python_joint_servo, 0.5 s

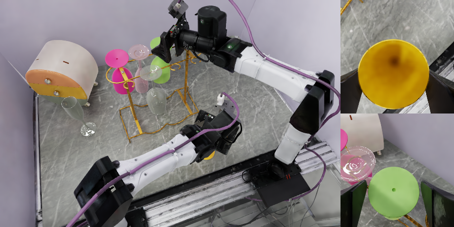R joints 29 101 95 -3 -12 -5, 464 -6 350, 74 65 -15, 66 -75 5, 84. L joints -73 97 74 -26 -18 -19, 166 -93 150, 47 -51 -72, -73 -68 0, 82. Camera -85 147 833, 49 -16 -86, -32 -95 0
right.servo_j([0.512, 1.764, 1.655, -0.052, -0.202, -0.084])
right.gripper.move(0.084)
left.servo_j([-1.266, 1.686, 1.288, -0.462, -0.307, -0.323])
left.gripper.move(0.082)

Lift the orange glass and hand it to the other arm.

right.servo_j([0.510, 1.689, 1.649, -0.051, -0.201, -0.081])
left.servo_j([-1.249, 1.632, 1.404, -0.607, -0.298, -0.355])
left.gripper.move(0.041)
